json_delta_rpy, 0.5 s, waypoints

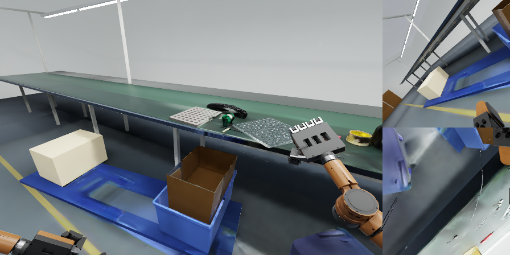R 789 -463 13, 52 -26 -81, -68 45 -58, 20, tips -94 -80 142, -85 -99 142, -60 -113 140, -36 -90 44, -19 -109 34. L 570 502 -292, 88 28 -38, 27 -96 -7, 151, tips -94 46 167, -183 208 115, -159 232 111, -37 90 42, -18 109 35. Base. Camera 82 1 420, 92 1 -40, 1 -100 -1

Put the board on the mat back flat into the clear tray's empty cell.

{"right": {"position": {"x": 2.6, "y": -0.9, "z": -0.4}, "rotation": {"roll": 5.7, "pitch": 7.7, "yaw": 0.5}, "thumb": {"thumb_x": -0.4, "thumb_y": -0.1, "thumb_z": -0.1}, "middle": {"middle_x": 0.4, "middle_y": 0.7, "middle_z": -0.3}, "ring": {"ring_x": 0.2, "ring_y": 0.0, "ring_z": 0.4}, "little": {"little_x": 0.0, "little_y": -0.2, "little_z": 0.5}}, "left": {"position": {"x": 0.2, "y": 0.0, "z": 0.1}, "thumb": {"thumb_x": 0.0, "thumb_y": 0.1, "thumb_z": 0.0}, "index": {"index_x": 0.3, "index_y": -0.2, "index_z": 0.4}, "middle": {"middle_x": 0.1, "middle_y": -0.1, "middle_z": 0.2}, "ring": {"ring_x": -0.3, "ring_y": 0.2, "ring_z": -0.5}}}
